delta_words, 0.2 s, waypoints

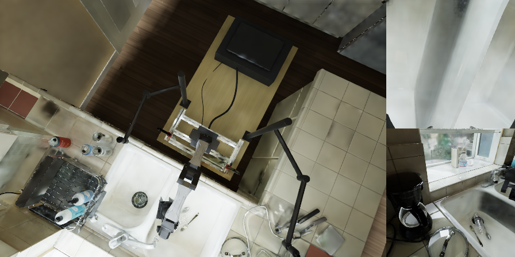R -166 1185 -245, -36 92 14, -92 -37 14, 49. Camera 1233, 0 99 15, 100 0 0

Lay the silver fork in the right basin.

R right 34 down 14 near 20 tipnear 6 cw 5 tipright 1 open 1
